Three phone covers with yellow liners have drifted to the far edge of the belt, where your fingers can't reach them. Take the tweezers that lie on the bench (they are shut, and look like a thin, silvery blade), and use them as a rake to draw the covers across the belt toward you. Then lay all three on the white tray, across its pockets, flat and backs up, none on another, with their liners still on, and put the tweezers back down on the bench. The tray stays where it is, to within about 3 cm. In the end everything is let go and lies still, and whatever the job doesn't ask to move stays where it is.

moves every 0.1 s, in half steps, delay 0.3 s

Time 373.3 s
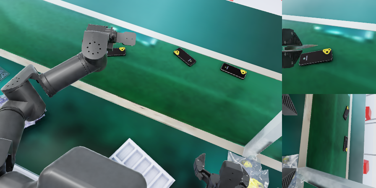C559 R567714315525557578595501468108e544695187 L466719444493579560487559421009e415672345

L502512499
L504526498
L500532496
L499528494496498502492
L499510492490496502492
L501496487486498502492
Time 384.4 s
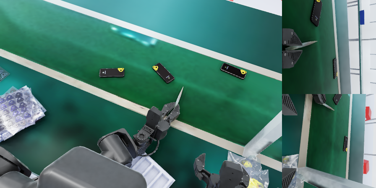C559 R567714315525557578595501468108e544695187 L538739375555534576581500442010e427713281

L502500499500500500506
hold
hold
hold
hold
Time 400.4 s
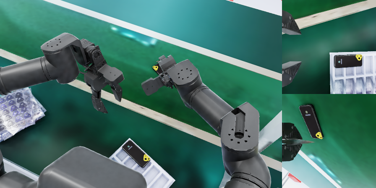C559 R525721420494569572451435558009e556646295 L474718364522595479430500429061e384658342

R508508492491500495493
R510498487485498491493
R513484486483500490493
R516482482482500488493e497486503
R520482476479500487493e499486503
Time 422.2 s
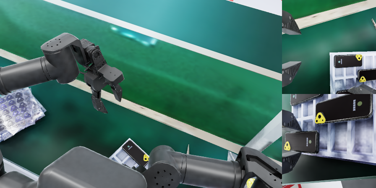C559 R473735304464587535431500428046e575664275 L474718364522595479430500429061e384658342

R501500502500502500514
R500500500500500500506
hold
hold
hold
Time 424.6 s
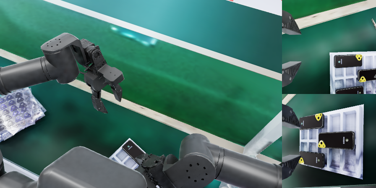C559 R491717307464587535430500428061e588649265 L474718364522595479430500429061e384658342

hold
hold
hold
hold
hold
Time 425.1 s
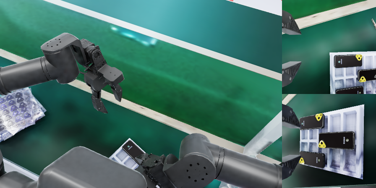C559 R491717307464587535430500428061e588649265 L474718364522595479430500429061e384658342

hold
hold
hold
hold
hold
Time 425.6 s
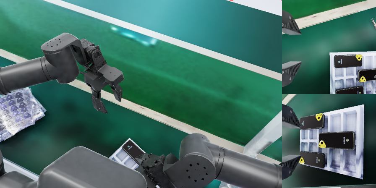C559 R491717307464587535430500428061e588649265 L474718364522595479430500429061e384658342

done
